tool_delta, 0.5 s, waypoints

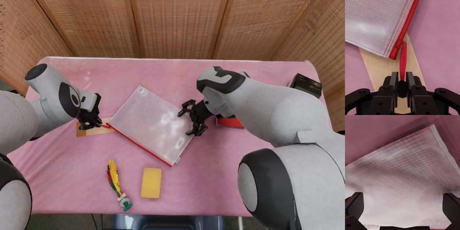R 51 833 289, -65 71 -26, 35 -2 -94, 85. L -306 799 286, 21 97 -11, -17 -7 -98, 9. Camera 851, 1 93 37, 100 -1 0

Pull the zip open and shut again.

R519505500499504501499 L475466515499516525491
